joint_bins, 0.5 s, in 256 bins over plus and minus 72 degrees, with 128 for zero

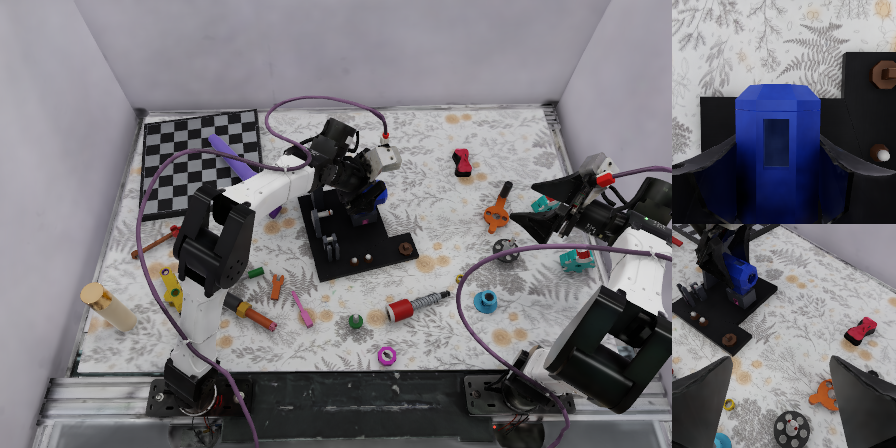R joints -36 75 52 -31 -84 -54, 302 -319 234, 63 77 -9, 77 -63 0, 79. L joints -33 123 96 -26 27 33, 411 -31 92, 21 -68 -70, -96 -27 -2, 52. Camera -181 24 963, 51 2 -86, 0 -100 -2

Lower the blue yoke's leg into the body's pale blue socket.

128 128 128 128 128 128 220 128 128 128 128 128 128 104
